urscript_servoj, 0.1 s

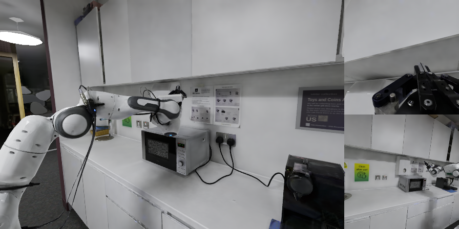R joints -10 28 -2 -77 156 108 36, 829 -75 576, 59 29 75, 40 -91 4, 0. Camera 7 -691 533, 77 63 -13, 63 -78 -2
servoj([-0.1791, 0.4896, -0.0404, -1.3381, 2.7244, 1.8907, 0.6345])
rq_move(255)

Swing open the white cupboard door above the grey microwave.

servoj([-0.2139, 0.5267, 0.0080, -1.2693, 2.7410, 1.9323, 0.6508])
